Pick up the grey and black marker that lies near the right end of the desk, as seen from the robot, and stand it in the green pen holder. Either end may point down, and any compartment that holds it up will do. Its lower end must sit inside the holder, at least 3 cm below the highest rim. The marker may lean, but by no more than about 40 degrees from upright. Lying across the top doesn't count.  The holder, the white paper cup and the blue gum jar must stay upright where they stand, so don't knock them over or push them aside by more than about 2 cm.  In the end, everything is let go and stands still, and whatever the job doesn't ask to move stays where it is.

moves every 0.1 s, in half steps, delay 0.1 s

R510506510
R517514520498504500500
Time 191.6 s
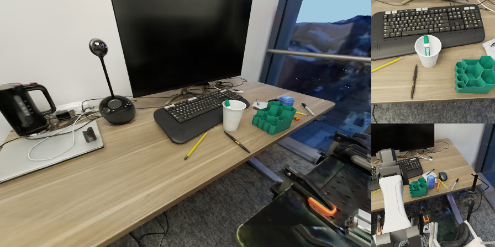C532 R588512324464568565588500548074

R537530543498508500500
R551548559496510498500
R568574580492514496494
R576594590488514496495
R582602596486514496495
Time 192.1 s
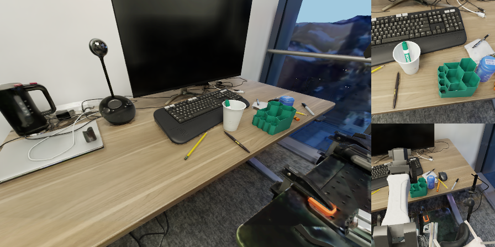C532 R600517336472567568593501538065

R580598598488514498500
R578594598492514498494
R577588600494516498500
R577582602496518500500
R579574608498520500500
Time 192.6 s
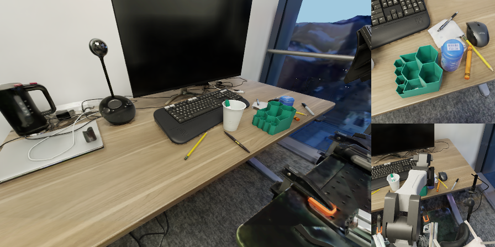C532 R618536355483574565597502523061

R581572610498522500494
R581574608498524498494
R583582604494528498495
R586590598492534498500
R588598592488540498494
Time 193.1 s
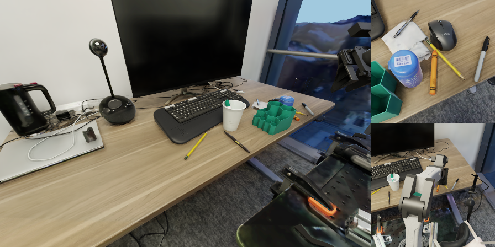C532 R634551377494576565600502508049

R590606586486546498500
R578600568486544498500
R567596548484544498500
R549582523484538500494
R538570511484532500494
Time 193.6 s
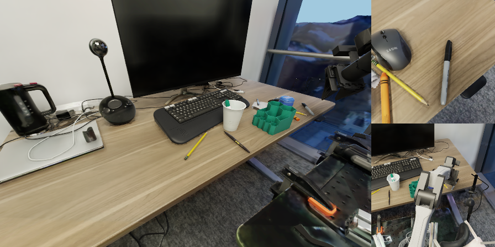C532 R647566394510578562599500484044

R528558495484526502495
R522552489484520502500
R518546482484514502500
R515544480486510500500
R513542476486508500500
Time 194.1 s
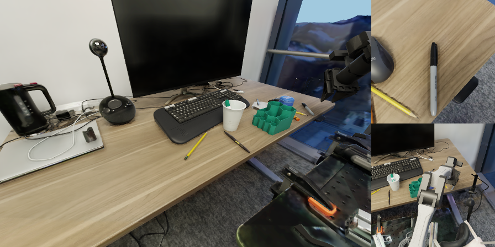C532 R649568397516578560597499475037

R511542476486508502500
R511542476486506502500
R509542478486506502500
R509538480488506500500
R506528486492504500500
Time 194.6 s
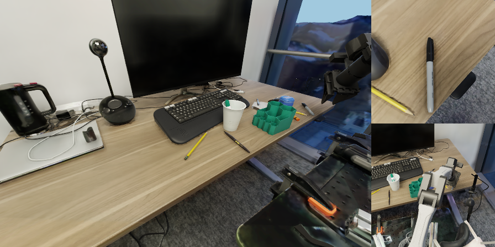C532 R650572395517581556596498473037

R502512492
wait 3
R502504518504498500500
R503512536506498498500
R504526564512496498500
R506536576514494496500
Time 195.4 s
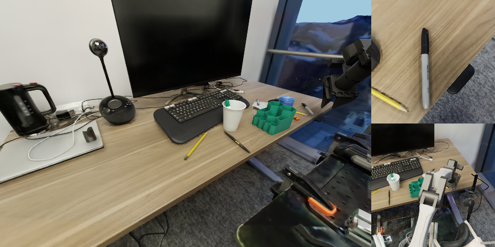C532 R651576397518581556596498472037

R504530564512494496500
R503528552514494496500
R503520548514492496500
R503514550516492496500
R503512548516492496500
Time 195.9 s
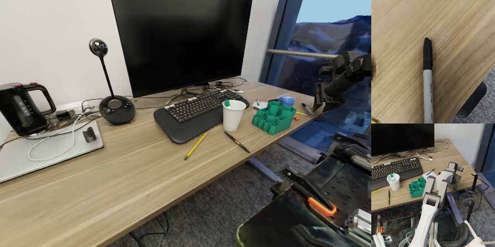C532 R652585405518579559596498473037

R501510540514492496500
R499508532512492496500
R499504530510494498500
R499504528510494498500
R499504526508494498500
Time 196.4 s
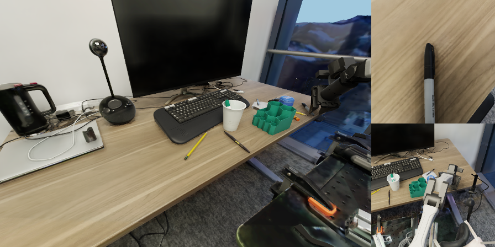C532 R652589408518576562596498473037

R497508524508494498500
R497506522506494498500
R497502520506494498500
R498500516504494498500
R498500512504494498500
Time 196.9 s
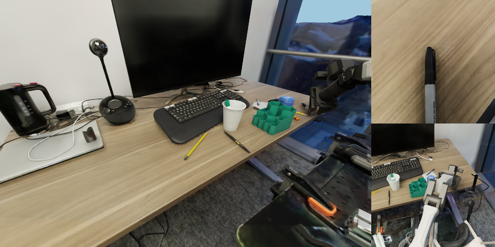C532 R652590410519576563596499473037

R498500512504494498500
R498500512504494498500
R498500512504494500500
R498500508
R498500506
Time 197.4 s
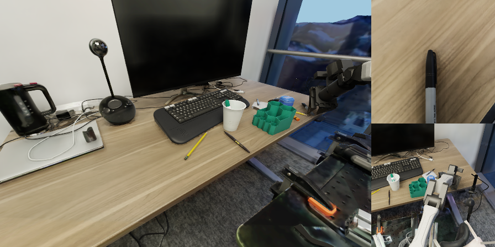C532 R653590411518575564597498475037

hold
hold
hold
hold
hold
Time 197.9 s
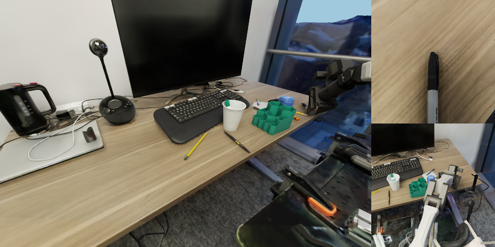C532 R652590411517574565597498476037

R500500500500502500470
R500500498500502500470
R500500498500502498483
hold
hold
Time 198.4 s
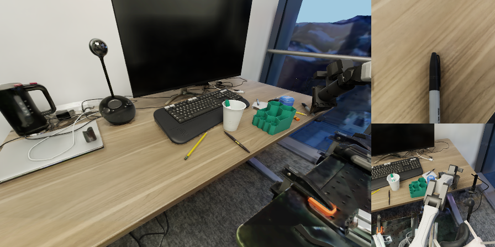C532 R652590412517574565597499476008

hold
R498490494
R494480490498500502500
R486456482498502508500
R479432471500504514500
R457396459499510530500
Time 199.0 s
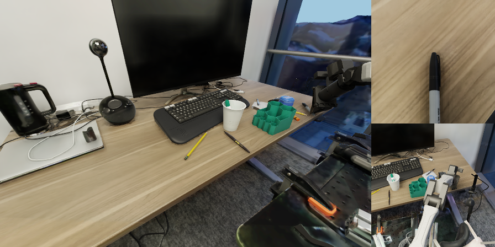C532 R652590410517575564597499475008

R439360458503514544500
R423336462507520558500
R413328462508524568500
R407346456502526574500
R403372446494526578500
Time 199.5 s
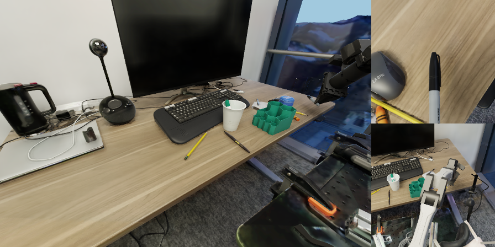C532 R642567402503577564589528463008

R404396440484526580500
R406408432478526579500
R410408432474528579500
R412402432472528577500
R418398438470530575500
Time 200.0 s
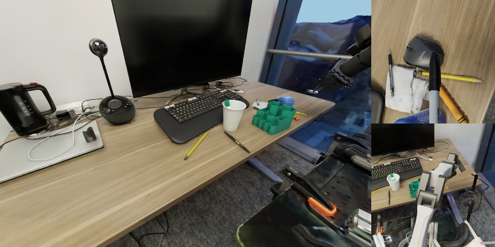C532 R628555394479579557561556445008

R422398440468530575500
R425404442464530573500
R430410440460530571500
R435416444458528569500
R439418446454528567500
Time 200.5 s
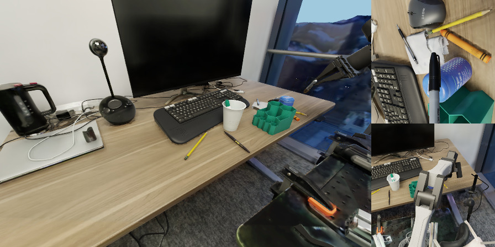C532 R617544387458577548524560424008

R443422451452528565500
R447424455450530565500
R453428463448530561500
R457434469448528559500
R463444475451526553500
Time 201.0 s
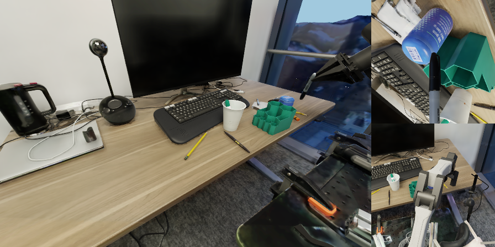C532 R610539382440572535490537408008

R466456485453522547500
R474466493461518537500
R480480497469512529500
R484488494477508521500
R486490492484504516500
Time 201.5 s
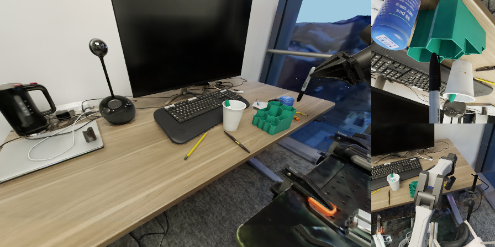C532 R607536381431566529474514404008

R488484494490502512500
R490484494494500508500
R490484494494500508500
R490484494496500508500
R490486496496500506500
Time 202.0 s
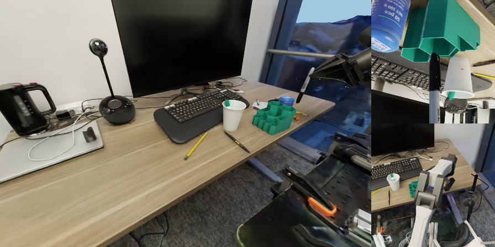C532 R607536381429565527472509404008

R492490498
R494492498
R496494500
hold
hold
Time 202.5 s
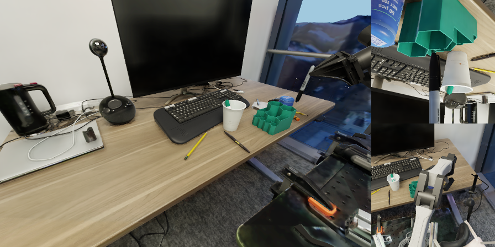C532 R606534380428564526472508404008

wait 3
R492510502
R482518504
R476540507
R474566509
R484586512
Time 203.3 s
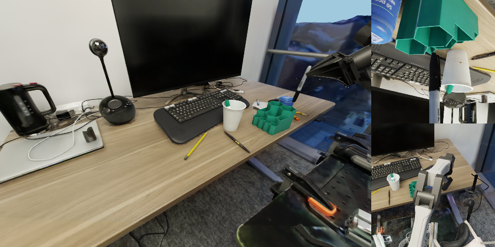C532 R602536381427564526473508404008

R494596514
R504598516
R508594516
R508580516506502496500
R508570514506502496500
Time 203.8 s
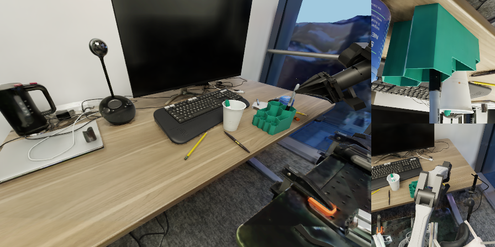C532 R601553382427564524473506404008

R508556512504502496500
R508548508
R506538504
R506532502
R506526500
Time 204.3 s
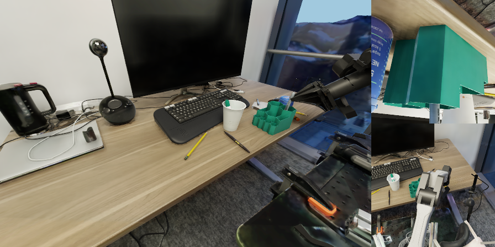C532 R601559384427563526473508404008

R506526498
R506526496
R506526496
R506526496
R506526496
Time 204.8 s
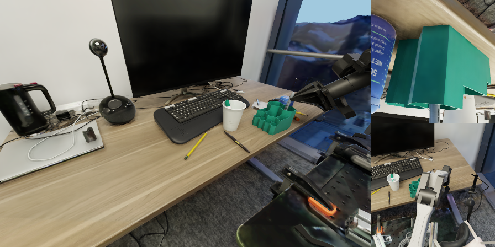C532 R601559384427563526473509404008

R506522496
R506516498
R506506500
R504498502
R502496502
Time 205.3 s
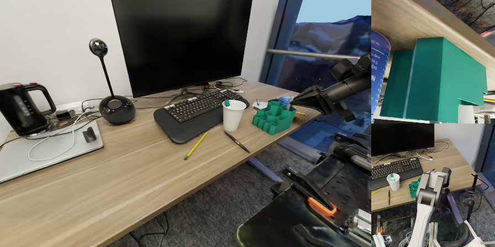C532 R601562384428564526473508404008

hold
hold
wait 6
R498496500502500500524
R500496500502500500524
R500496500502500500515
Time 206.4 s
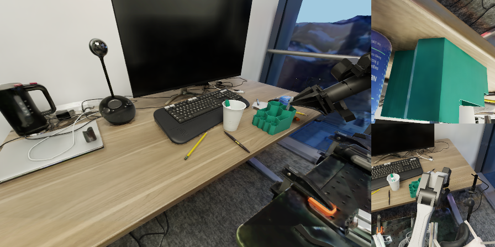C532 R601562384428565526473508404035

hold
R500496500
R500496500
R500494502
R500494502
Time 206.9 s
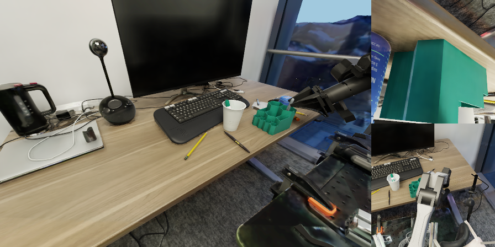C532 R601563383428565526473508404032

R506484498502500500511
R514474496502500500511
R526448489500500500516
R542422483500500500509
R553400479502498500517
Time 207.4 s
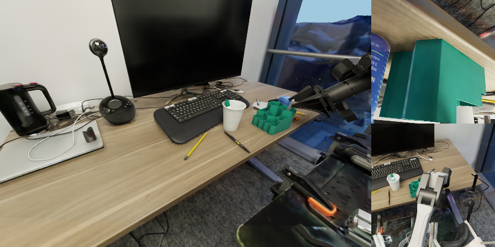C532 R603561382428565525472506404054

R554386481504498500510
R540398483506496502517
R525418481504496504509
R506450482500494504506
R500470486498494504500
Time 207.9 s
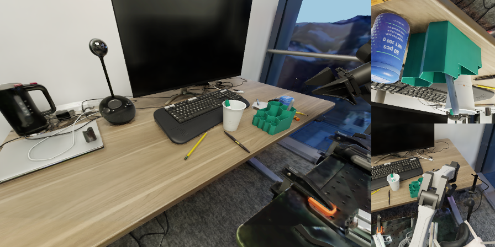C532 R612546381429565527471509405075

R498478492
R500480496
R500482496
R500482498
R500484500
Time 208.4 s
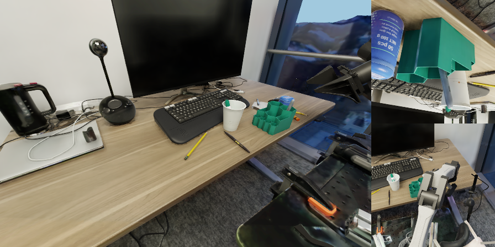C532 R611545379428565525473508404075

R502490500
R502494500
hold
hold
hold
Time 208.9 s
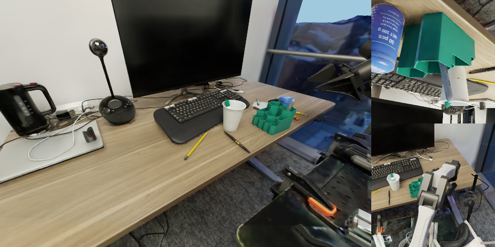C532 R611543379428564525474508404075

hold
hold
hold
hold
hold
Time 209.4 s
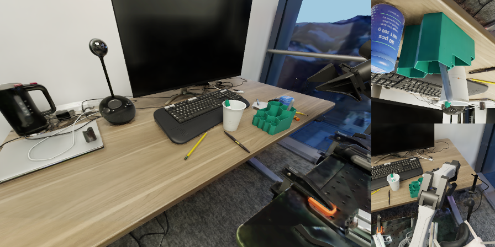C532 R611543379428564525474508404075

hold
hold
hold
hold
hold
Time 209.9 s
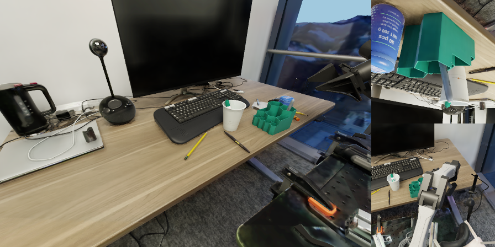C532 R611543379428564525474508404075

done
